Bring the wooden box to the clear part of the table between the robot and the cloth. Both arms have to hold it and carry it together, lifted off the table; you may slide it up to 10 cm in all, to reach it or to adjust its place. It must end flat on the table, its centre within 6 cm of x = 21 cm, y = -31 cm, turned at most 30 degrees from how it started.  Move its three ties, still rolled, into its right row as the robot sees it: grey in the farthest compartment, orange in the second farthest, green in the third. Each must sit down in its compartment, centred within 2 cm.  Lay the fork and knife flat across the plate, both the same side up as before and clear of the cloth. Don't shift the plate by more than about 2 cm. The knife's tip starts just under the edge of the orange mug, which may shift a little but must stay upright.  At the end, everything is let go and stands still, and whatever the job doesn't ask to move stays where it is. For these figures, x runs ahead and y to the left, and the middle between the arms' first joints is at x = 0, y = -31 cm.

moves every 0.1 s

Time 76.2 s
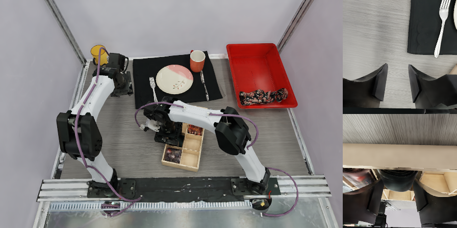C561 R503717334500600493522507597057 L440696387491586550598499519039

R499449501
R500439500
R504429499502500507490
R510426498505500511490
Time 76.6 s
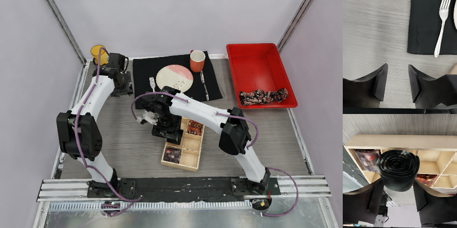C561 R501703335496600494522507597057 L440696387491586550598499519039

R528445493503500506490
R543452490501500502490
R552463490499500498490
R550484492497499496490
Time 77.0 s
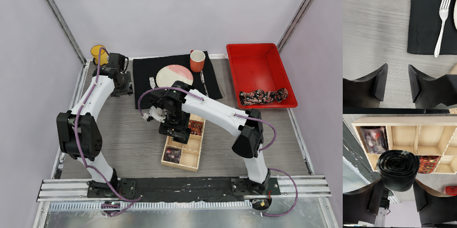C561 R510692332494600494522507597057 L440696387491586550598499519039

R543499495498499496490
R534506495498498497490
R522502498
R510500502503497504490
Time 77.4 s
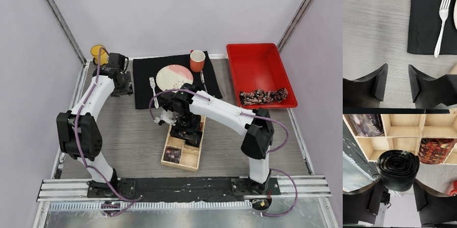C561 R521696330502599489525510596057 L440696387491586550598499519039

R504499504504497505490
R502500505504498505490
R501500506503498505490
R502499506503498504490
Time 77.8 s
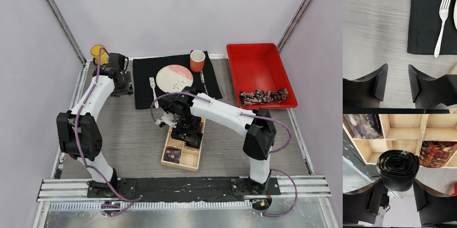C561 R521700329501599489524510597057 L440696387491586550598499519039

R502498505503498504490
R502498504503498504490
R502497504503498504490
R502494505503498504490
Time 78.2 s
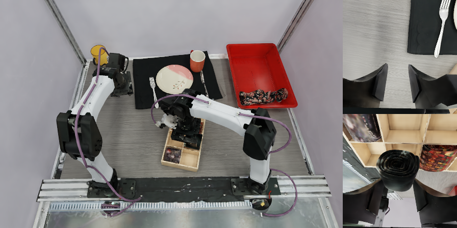C561 R521702329501599489524510597057 L440696387491586550598499519039

R502490505503498504490
R503489505503498504490
R504489504503498504490
R504489504503498504490
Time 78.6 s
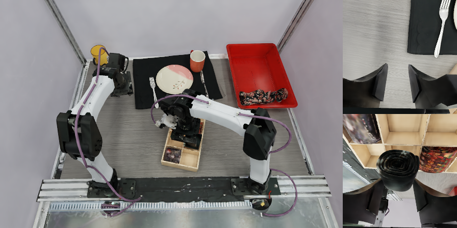C561 R521703330501599490523510597057 L440696387491586550598499519040

R504488504503499503490
R503487504503499503490
R503487504503499503490
R503487504503499503490
R503487504503499503490
R503487504503499503490
R503488504502499503490
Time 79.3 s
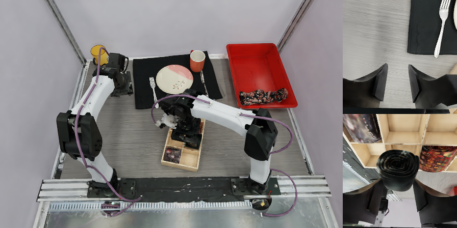C561 R521702330499600491523509597056 L440696387491586550598499519040

R503491503502499502490
R502495502
R502498502
R502499501
R502499501
R502499501
R502499501
R502499501
hold
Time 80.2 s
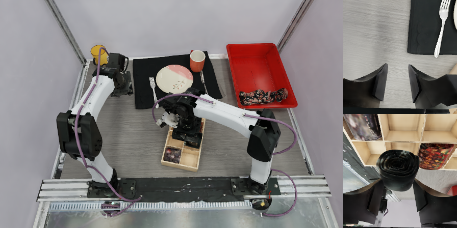C561 R521700330498600492522509597056 L440696387491586550598499519040

hold
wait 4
R498502502
R498505503
R498506504
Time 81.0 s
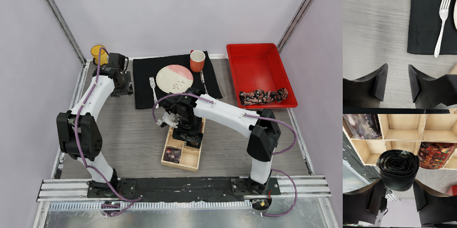C561 R522700330498600491522509597056 L440696387491586550598499519040

R498509504
R497512503
R497513502
R498515501
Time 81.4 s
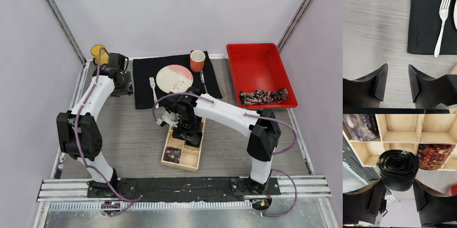C561 R521701331497600492522508597056 L440696387491586550598499519040

R500518500
R500518499
R500518499
R499518500
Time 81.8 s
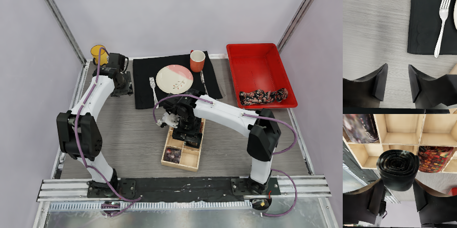C561 R521703331497600492522508597056 L440696387491586550598499519040

R500517500
R500518500
R500519499
R500518499
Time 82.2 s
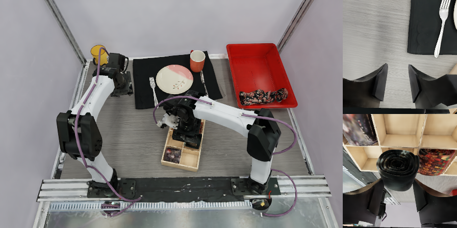C561 R521705331497600492522508597056 L440696387491586550598499519040

R500519499
R500519500
R500519500
R500519500
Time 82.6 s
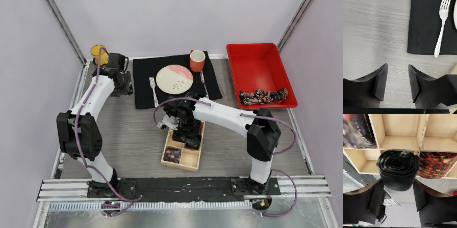C561 R521707331496600493522508597056 L440696387491586550598499519040

R500520499
R501520499
R501518499
R500515500
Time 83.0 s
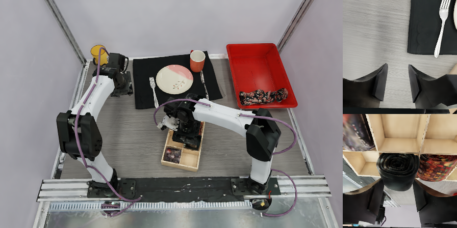C561 R521709331496600493522508597056 L440696387491586550598499519040

R501514499499500499524
R501514499498500498524
R501514499498500498522
R501513499
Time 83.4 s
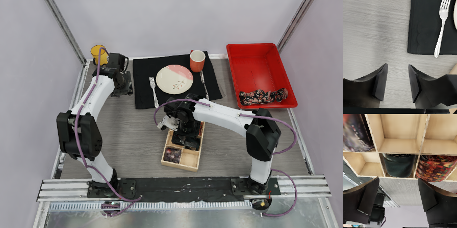C561 R521709331496600493522508597079 L440696387491586550598499519040

R501513499
R501513499
R501513499
R501512499
R502511498
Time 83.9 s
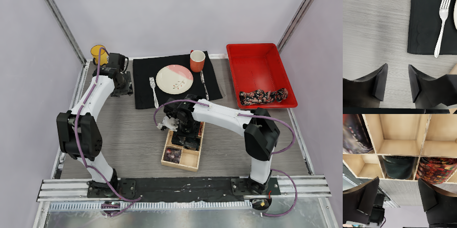C561 R521711331497600492522508597079 L440696387491586550598499519040

R501507499
R501503499
R501502500
R501502499
R501502499
R501502499
R501502499
R501502499
R501502499
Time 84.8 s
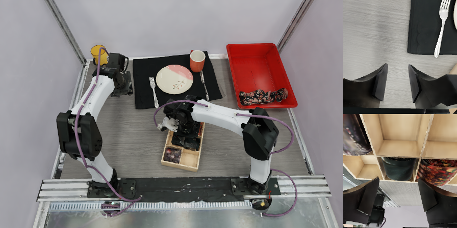C561 R521712331497600492522509597079 L440696387491586550598499519040

hold
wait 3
R500488500
R500474500
R494457497
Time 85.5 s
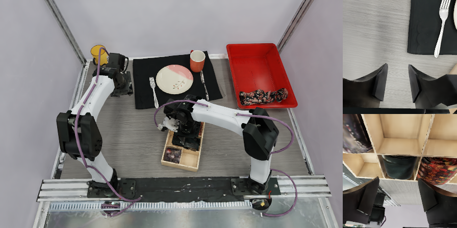C561 R522711330498600491522509597079 L440696387491586550598499519040

R487443495
R477454486500500500484
R472472475498500498484
R472488468497501496488
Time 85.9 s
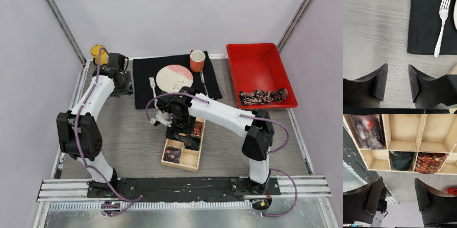C561 R513698329495600493519507598064 L440696387491586550598499519040

R469494468497502496487
R465491472498504498487
R465488475499505500491
R471498478499505501494
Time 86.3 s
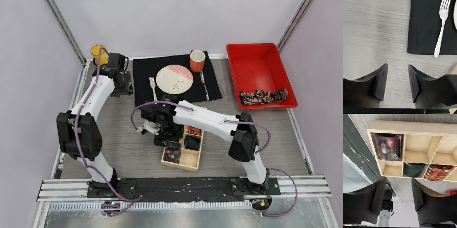C561 R503698322498600492518508598050 L440696387491586550598499519040

R481507481499504500495
R487511485499504500500
R487512489499504501500
R490514491499503501500
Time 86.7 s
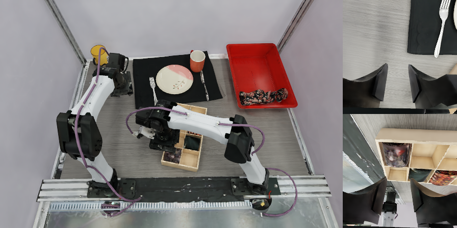C561 R500701319498600492520508598046 L440696387491586550598499519040

R493513492
R494512493
R494510494
R494509494
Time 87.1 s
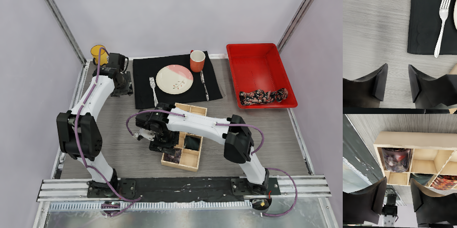C561 R499705319499600492521508598046 L440696387491586550598499519040

R494509494
R495508493
R495505494
R495502494
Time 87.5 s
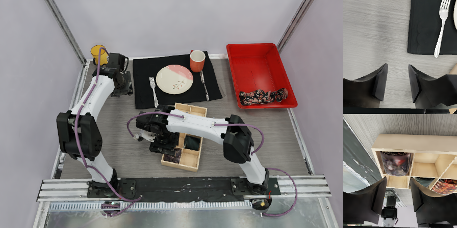C561 R499708319499600492521508598046 L440696387491586550598499519040

R495499494
R495498494
R496498493
R496498493
R496498493
R496498493
R496498493
R496498493
R496498493
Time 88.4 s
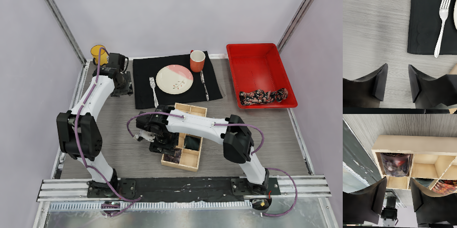C561 R499708319498600492521508598046 L440696387491586550598499519040

R496498493
R497498494
R497498496
R498498499
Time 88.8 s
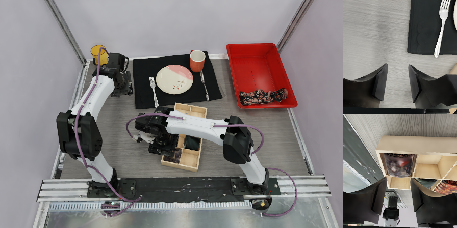C561 R498708317498600491521509597046 L440696387491586550598499519040

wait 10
R499507499
R498515498
R499524498
R501531497
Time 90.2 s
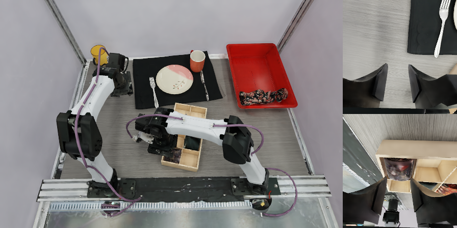C561 R497710317496600492522509597046 L440696387491586550598499519040

R502534497500499498507
R500534497500499499507
R498537498500499499507
R497539499
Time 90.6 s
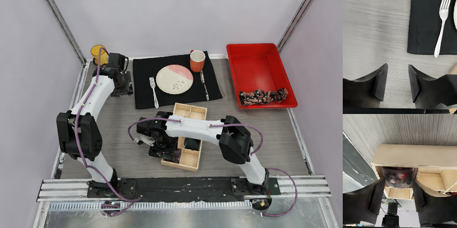C561 R497717317497600492522509597054 L440696387491586550598499519040

R495542499
R496540499
R496542500
R496544501
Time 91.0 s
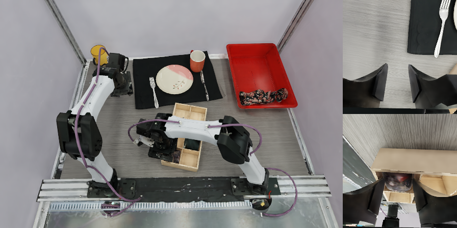C561 R497719317496600491522510597055 L440696387491586550598499519040

R496546501
R496548502
R496549503
R495551503
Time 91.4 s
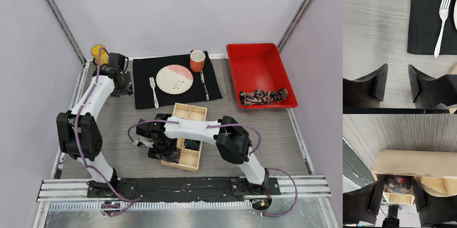C561 R496720316496599491522510597055 L440696387491586550598499519040

R495554503
R495554503
R495553503
R495553503
R495553503
R495553503
R495553503
R495553503
R495553503
R495553503
R495553503
R495553503
R495553503
R495553503
R495553503501499498475
R495553503501499498475
R495553503501499498477
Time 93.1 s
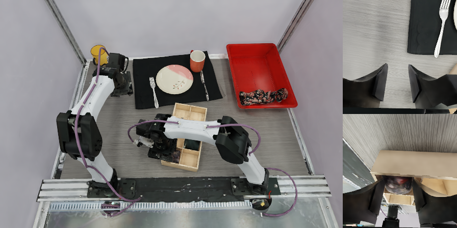C561 R496720316496599491522510597053 L440696387491586550598499519040

R495552503501499498477
R495552503501499498477
R500500500500500500490
hold
R500501500
hold
R501492500
R502483500
R501473500
R502465500
R502450500501500501490
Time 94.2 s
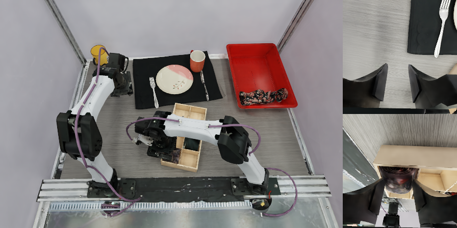C561 R496715317497600491522510597053 L440696387491586550598499519040

R503438500502499501490
R508432508504499504490
R517433516505499506490
R530455526504499503490
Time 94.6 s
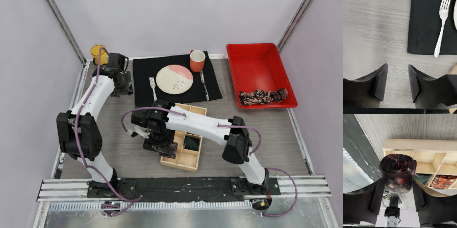C561 R494698319491599493522509597053 L440696387491586550598499519040

R538468535504499501490
R538479543504498501490
R529486532504497500490
R527490529503495500490
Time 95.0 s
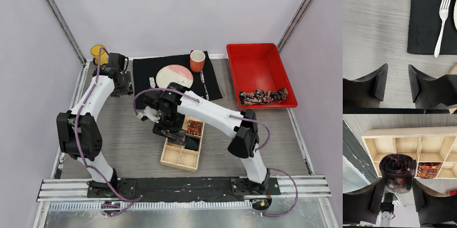C561 R502693330489599495526508596053 L440696387491586550598499519040

R528492529504494499490
R531491535504495500490
R528491530504496500490
R530491532504496500490
